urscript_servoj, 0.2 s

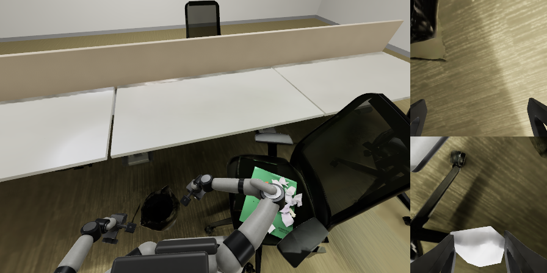R joints -90 46 -86 -124 1 22 -71, 325 -28 492, -2 0 -100, 68 73 -2, 41. L joints -88 118 -102 -126 -14 -10 -63, 174 379 460, 0 -1 -100, -98 17 0, 89. Camera -117 -48 1466, 68 -4 -73, -6 -100 0
servoj([-1.5632, 0.7981, -1.4941, -2.1711, 0.0155, 0.3783, -1.2359]) # right
rq_move(138) # right
servoj([-1.5442, 2.0655, -1.7740, -2.1998, -0.2503, -0.1724, -1.0984]) # left
rq_move(3) # left

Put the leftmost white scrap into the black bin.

servoj([-1.5116, 0.6705, -1.4847, -2.1173, -0.0048, 0.4499, -1.1839]) # right
rq_move(255) # right
